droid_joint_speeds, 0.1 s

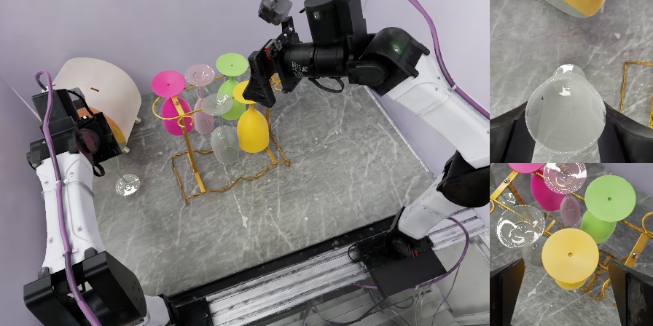R joints 38 93 113 -47 -2 1, 343 -28 395, 68 58 -45, 64 -77 -3, 90. L joints 6 88 83 -42 1 -1, 398 346 224, 67 5 -74, 11 -99 3, 52. Camera -85 147 833, 49 -16 -86, -32 -95 0

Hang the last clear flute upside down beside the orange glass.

[-0.04, -0.17, -0.12, 0.14, -0.07, 0.30, 0.00, 0.04, -0.25, 0.01, -0.24, 0.30, -0.17, 0.87]
